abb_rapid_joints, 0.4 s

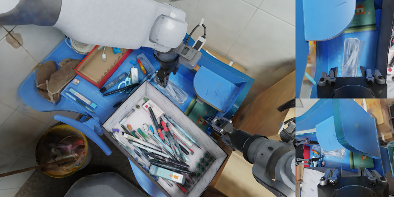R joints -159 -35 106 96 153 -29 22, 513 -107 130, 24 55 -80, -12 -80 -59, 40. L joints -42 -79 116 -66 -67 20 39, 589 74 75, 7 -11 -99, -100 3 -7, 57. Camera 289 -29 780, 27 17 -95, 56 -83 1
T_ROB_R: MoveAbsJ [-159.1,-34.9,106.1,96.3,152.5,-29.1,22.5], vmax, fine, tool0;
T_ROB_R: g_MoveTo 39.7;
T_ROB_L: MoveAbsJ [-42.1,-79.3,115.8,-66.0,-67.2,20.4,39.0], vmax, fine, tool0;
T_ROB_L: g_MoveTo 57.4;

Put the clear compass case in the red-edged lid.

T_ROB_L: MoveAbsJ [-41.0,-80.9,114.9,-63.9,-62.7,17.5,42.5], vmax, fine, tool0;
T_ROB_L: g_MoveTo 57.5;
